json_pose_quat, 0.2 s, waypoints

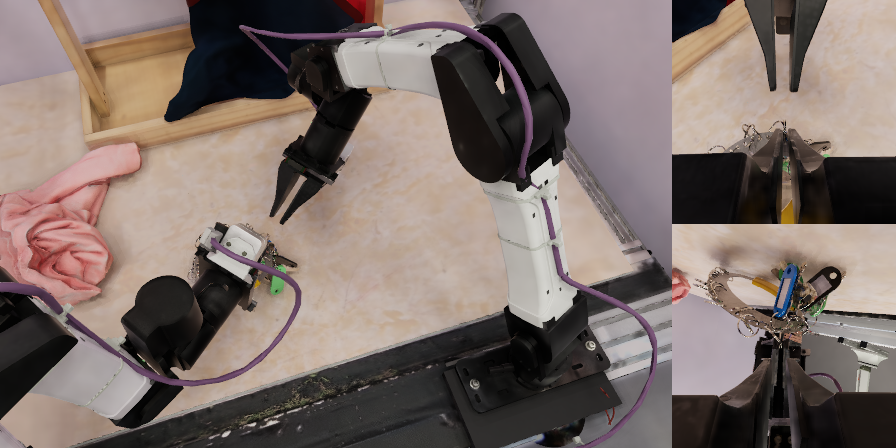R 291 -42 97, -31 60 -74, -70 -67 -24, 13. L 252 2 89, 70 -71 -9, -71 -67 -21, 6. Camera -118 3 724, 50 -15 -85, -30 -95 -1
{"right": {"position": [0.291, -0.042, 0.097], "rotation": [0.240, -0.872, 0.329, 0.271], "gripper": 0.013}, "left": {"position": [0.252, 0.002, 0.089], "rotation": [0.194, 0.647, -0.356, 0.646], "gripper": 0.006}}

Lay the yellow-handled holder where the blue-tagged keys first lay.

{"right": {"position": [0.281, -0.034, 0.093], "rotation": [0.239, -0.863, 0.332, 0.298]}, "left": {"gripper": 0.000}}
